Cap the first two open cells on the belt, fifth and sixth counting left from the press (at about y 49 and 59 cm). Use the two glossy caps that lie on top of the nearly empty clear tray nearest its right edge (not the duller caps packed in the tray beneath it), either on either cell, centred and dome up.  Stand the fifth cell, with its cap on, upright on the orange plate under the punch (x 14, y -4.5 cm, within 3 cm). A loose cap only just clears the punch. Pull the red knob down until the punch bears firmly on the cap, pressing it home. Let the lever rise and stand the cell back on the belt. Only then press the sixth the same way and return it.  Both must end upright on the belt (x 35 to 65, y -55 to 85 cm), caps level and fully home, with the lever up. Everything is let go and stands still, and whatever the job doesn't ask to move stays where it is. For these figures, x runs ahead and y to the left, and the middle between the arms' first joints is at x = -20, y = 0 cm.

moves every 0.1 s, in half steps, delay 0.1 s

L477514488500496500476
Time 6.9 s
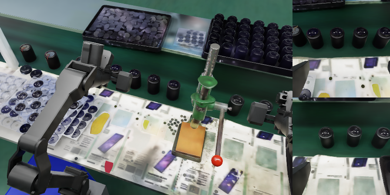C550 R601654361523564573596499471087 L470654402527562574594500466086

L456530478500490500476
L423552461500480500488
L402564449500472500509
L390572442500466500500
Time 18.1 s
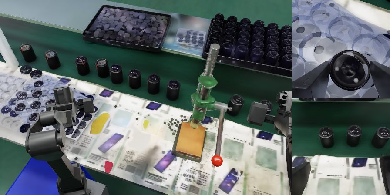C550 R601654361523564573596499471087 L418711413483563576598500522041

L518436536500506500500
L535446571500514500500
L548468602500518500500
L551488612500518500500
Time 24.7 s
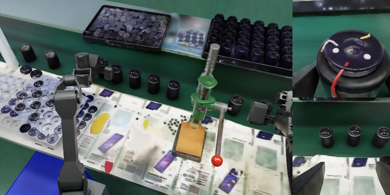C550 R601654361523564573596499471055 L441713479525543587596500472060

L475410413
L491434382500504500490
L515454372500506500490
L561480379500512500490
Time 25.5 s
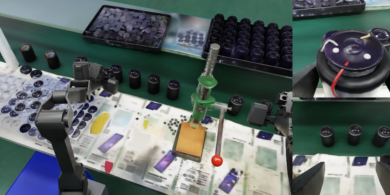C550 R600654360522565573596500472055 L455695441535543583592500460060

R434492435494482521500 L605502400502526499490
R429492428494482521500 L607504400502528499490
R427492426492482521500 L607502400502530499490
R428496424489482520500 L607502400502532499490
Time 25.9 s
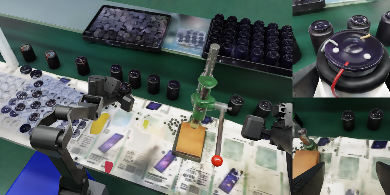C550 R586652346502570572598513484055 L479696418552543574582500442060

R426498424487484519500 L607502400500534500490
R428498424486484517500 L607502400500536500490
R426500424486482517500 L607502400502538499490
R426504424486478517500 L607502398502540499490
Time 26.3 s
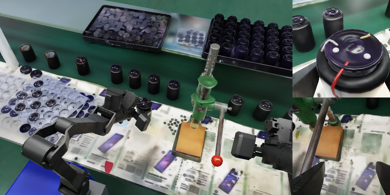C550 R573651333487574566597524492055 L498697400566543561568501426060

R426506424486476515500 L607500398502540499490
R440504435485478511500 L607500400500540500490
R450504446488478508500 L605502400500538500490
R474502470493488504500 L583498422501530497490
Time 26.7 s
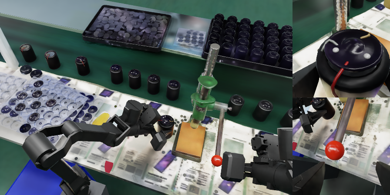C550 R558652317469579553594534506055 L522698377582543537541501409060

R493500490 L562500443499522498490
L530498476500510500490
L512496492
L501496502
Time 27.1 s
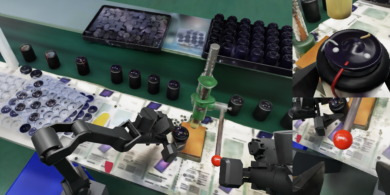C550 R556652315466579551593535508055 L533699367586543526529500404060

L500496500
hold
L501496502
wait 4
R494506508 L510508505
R489512518 L519518509
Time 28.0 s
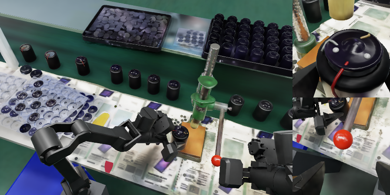C550 R556652315466579551593535509055 L533699367586543527529501404060

R482520531 L532514515
R479526540 L542502521
R476532539 L545500524
R478536538 L544502520
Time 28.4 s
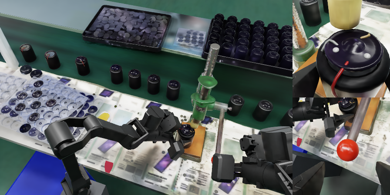C550 R553656320466578552593535509055 L540700371587542526528501404060

R484532528 L534502515
R489526520 L523502512
R494512508 L510504505
R499506503 L504504501
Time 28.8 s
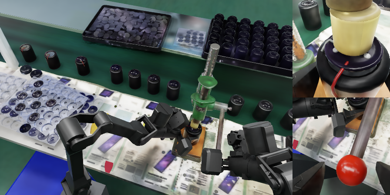C550 R550662326466579550593534509055 L546700374587543526529501404060

L500504500
hold
hold
L498504501
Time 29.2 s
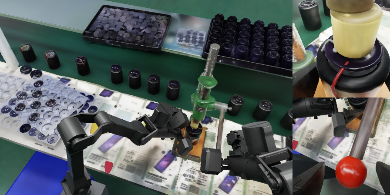C550 R550662326466580550593535508055 L546700374587543526529501404060

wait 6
R498500501500500500470 L501500502499500498514
R500500500500500500470 L500500500500500500514
R500500500500500500484 L499502498500500500512
R504498501
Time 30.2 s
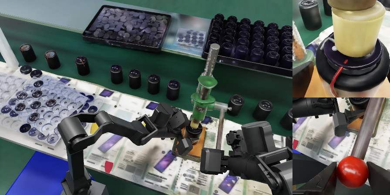C550 R549663326465580550593535509029 L546701374586543526529501404075

R504498499
hold
R502500499502500499506
hold
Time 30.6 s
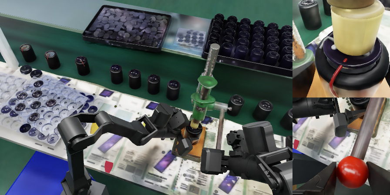C550 R549662326465579550593535509030 L546701374587543526529501404072

hold
hold
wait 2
R503514501503500497490
R503528501509498495490
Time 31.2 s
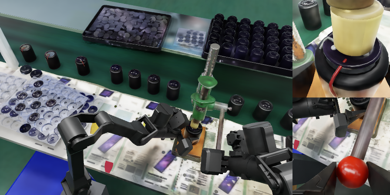C550 R549663326465579551593535510030 L546700374587542526529501404072

R503554503514496490490
R505570509519494486490
R510588520523494480490
R511596530525496478490
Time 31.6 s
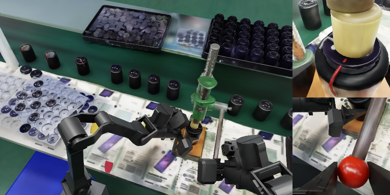C550 R549674327467575558594528517028 L546700374587542526529501404072

R514598540526496475490
R517592549526498475490
R520582557524498476490
R521574562522500476490
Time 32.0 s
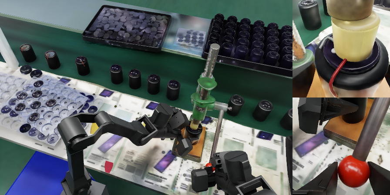C550 R552693335476569569597510524027 L546701374587543526529501404072

R522562564518502478490
R521552562516504478490
R516532545512502486490
R511518530508502491490
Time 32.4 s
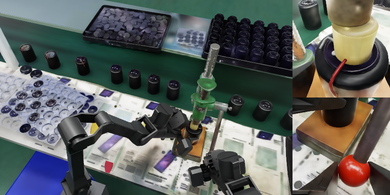C550 R555705346485563576597493524027 L546701374587543526529501404072

R507506517503502497490
R504500507
R503498503
R503498503
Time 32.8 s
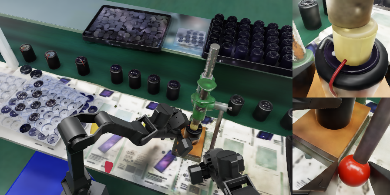C550 R556707349487562578596490524027 L546701374587543526529501404072

R503498503
R503498503
R503498503
R503498503
R503498503
R503496503
R503496503
R503498503
R503498503
R503498501
R503498501
R500490492499502503490 L501500502500500500472
R496482480495500506490 L500500500500500500472
R490466461491500511490 L500500500500500500483
R488452449488500516490 L500500500500500500485
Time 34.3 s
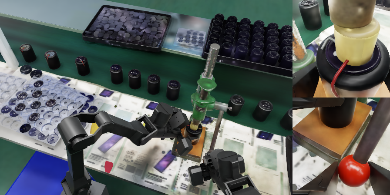C550 R555705346485563576597493525027 L546700374587542526529501404061

R486438442485502519490 L502500499500500500485
R486428442481502520490 L500502500500500500485
R487418445477504522490 L500500500
R488410449478506524490
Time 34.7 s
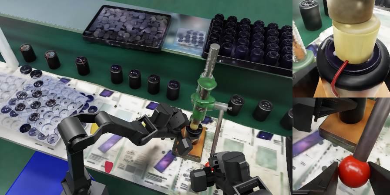C550 R551692334476570568596509525027 L546700374587542527529501404060

R492408461477508522490
R495408470477510520490
R500416479476510516490
R503420489478510515490
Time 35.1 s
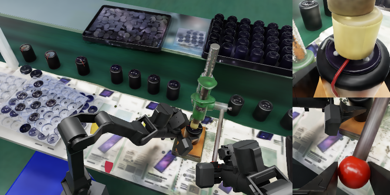C550 R549673327467575557595527518027 L546700374587542527529501404060

R503444495482508510490
R504460499487506506490
R504484499492504502490
R504498501
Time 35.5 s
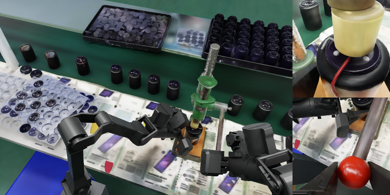C550 R549663326464578550593535512027 L546700374587542527529501404060

R504498501
R504498501
R504498501
R504498501
R504498501
R504498501
R504498501
R504500501
R504498501
R504498499
R504498501
R504498501
R504498501500504500530 L484496501
R504500501500504500530 L469492501
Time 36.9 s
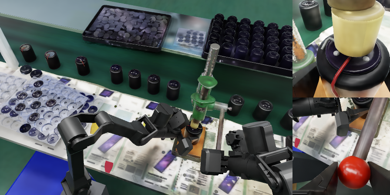C550 R549663326464579550593535511031 L545700374587542527529501404060

R504498499502502499521 L430496509
L402494514502498499490
L387496548502482499490
L390492578502468499490
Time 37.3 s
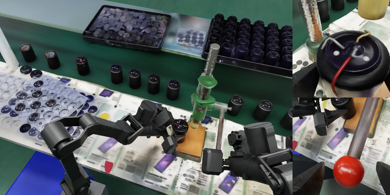C550 R550662326466579551593534508056 L530700377586543529532500405060

L391488594502462499490
L393490594500460500490
L393490594500460500490
L391490594500460500490
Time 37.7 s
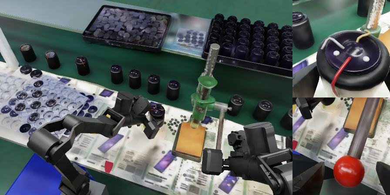C550 R550662326466579551593535509056 L508699395575543550556501417060

L392488596502462499490
L392490596502464499490
L391490594502466499490
L393488594502466499490
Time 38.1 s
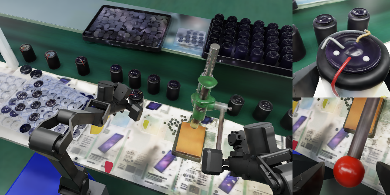C550 R550662326466579551593535509056 L486697414559543568576500435060

L393488594502468499490
L392486596502470499490
L391486594502474499490
L393486594502476499490
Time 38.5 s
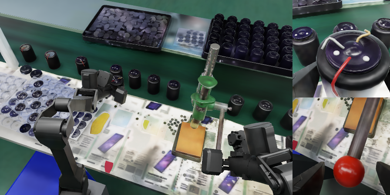C550 R550662326466579551593535509056 L464696433542543580588500453060

L393488594500476500490
L395488595500478500490
L418504607502484499490
L439520620503486501490
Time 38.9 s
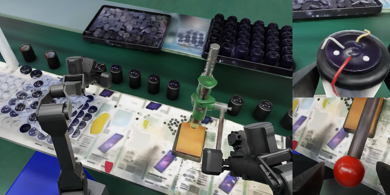C550 R550662326466579551593535509056 L443696452529543585595500467060

L483544622503492501490
L516560619
L524564585
L515564554
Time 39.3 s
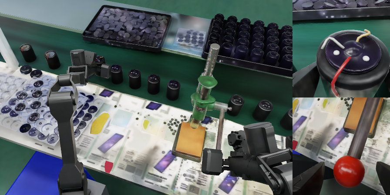C550 R550662326466579551593535509056 L440707475525543587596501471060

L504544526
L501528510
L501508502
hold
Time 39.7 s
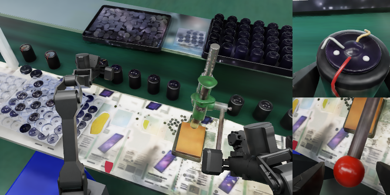C550 R550662326466579551593535509056 L441716479525543587596501472060

hold
hold
L500500500499500498514
L500500500499500498514
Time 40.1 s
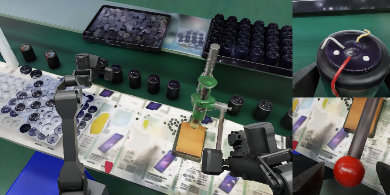C550 R550662326466579551593535509056 L441716479525542587596501472061

L500500500500500500512
L501496502
hold
L500496500
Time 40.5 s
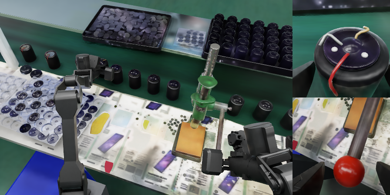C550 R550662326466579551593535509056 L441716479525543587596501472073

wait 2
L495482476
L487470452
L465450427500496500500
L448440413500490500500
L414458445500472500500
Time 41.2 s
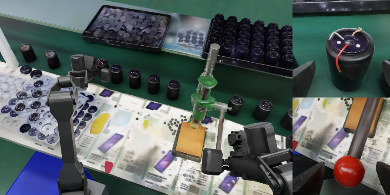C550 R550662326466579551593535509056 L437708469523543587597500474073

L386480483502458499500
L396494501501460497500
L423498501499472498500
L465500502500486500500
